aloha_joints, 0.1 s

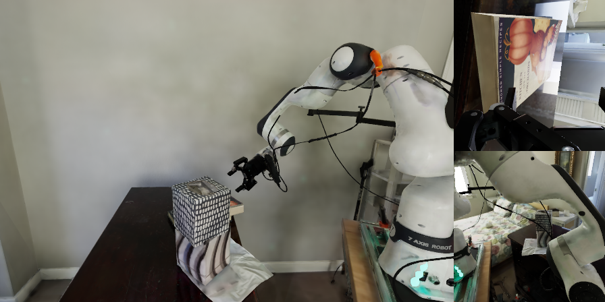R joints -52 37 15 -112 68 120 -51, 579 -194 123, 55 70 -46, 31 33 89, 88. Camera 290 671 522, 33 -90 -27, -93 -36 5
[-0.906, 0.642, 0.266, -1.963, 1.188, 2.095, -0.887, 1.00]

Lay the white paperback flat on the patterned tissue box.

[-0.961, 0.734, 0.263, -1.932, 1.201, 2.043, -0.992, 1.00]
